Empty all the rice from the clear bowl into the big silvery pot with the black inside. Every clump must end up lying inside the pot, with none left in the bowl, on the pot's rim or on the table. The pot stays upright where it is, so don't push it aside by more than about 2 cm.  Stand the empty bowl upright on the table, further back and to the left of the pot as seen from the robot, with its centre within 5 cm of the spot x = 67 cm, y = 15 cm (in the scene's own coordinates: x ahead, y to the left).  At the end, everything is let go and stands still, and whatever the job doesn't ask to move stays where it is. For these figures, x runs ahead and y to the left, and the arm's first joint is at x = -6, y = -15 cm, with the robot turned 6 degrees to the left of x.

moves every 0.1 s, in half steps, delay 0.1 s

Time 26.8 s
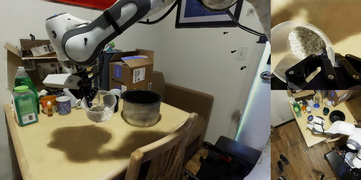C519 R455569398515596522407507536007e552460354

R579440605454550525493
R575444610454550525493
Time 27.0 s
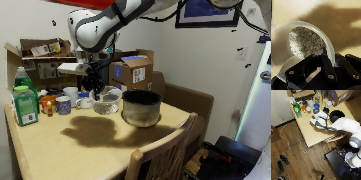C519 R461565408512599509413506549007e557458359

R571448617456548525493
R567450620456546525493
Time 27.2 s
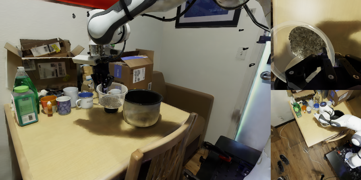C519 R467562418505600497420505560007e562457363

R566458617454544523493
R559466613455540521493
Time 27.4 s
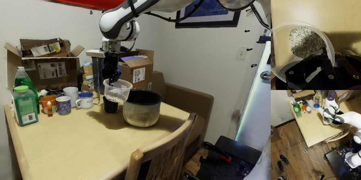C519 R473559429497599488429506570007e566458367

R546476596460532518493
R532482580465526516493
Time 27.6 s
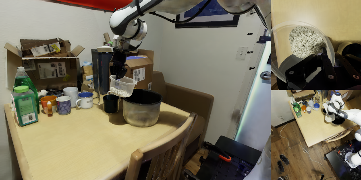C519 R479557440489597480437509577007e569460372

R514486551473516512493
R503486528478508509493
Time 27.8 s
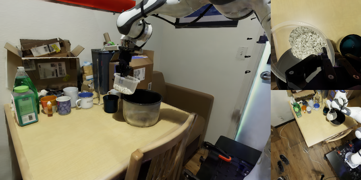C519 R483557447484596476443511582007e571463377

R494484506483502507493
R492480491486498504493
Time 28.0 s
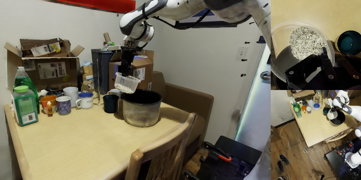C519 R484558451481595473446513583007e571466379

R494478485489496503493
R496478482491496503493
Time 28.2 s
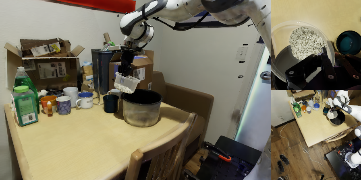C519 R483558452481594473446513583007e571467380

R496480482491496503493
R496480480491496503493
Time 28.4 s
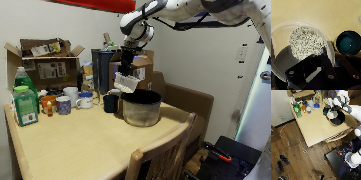C519 R483557452480594472446513583007e571467380

R499484483491496501493
R499488489493496502493
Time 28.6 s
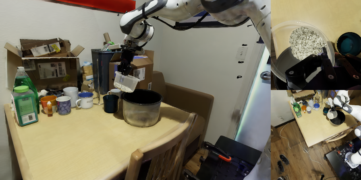C519 R483556450480593470446515583007e571467380

R502494494
hold
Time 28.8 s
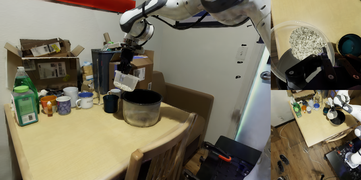C519 R482555449480593469445516582007e571467380

R502504501
R502504501
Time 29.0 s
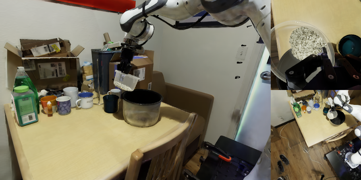C519 R482555449480593468444516581007e571467381

hold
hold
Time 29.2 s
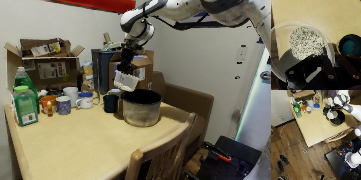C519 R483555449480592468444517581007e571467381

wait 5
R498498499501500504493
R496496499498498512493
R488490498497496528493
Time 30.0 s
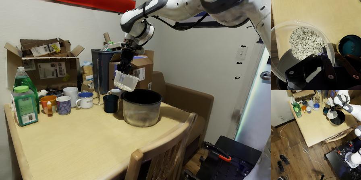C519 R482555449479592467444516581007e571468381

R484486499496496543493
R480484497496496556493
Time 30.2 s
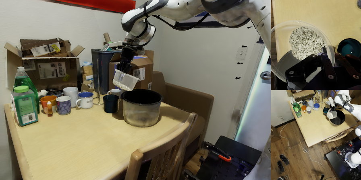C519 R480554449473590465442514580007e573467382

R481484494499496561493
R487482489504494563493
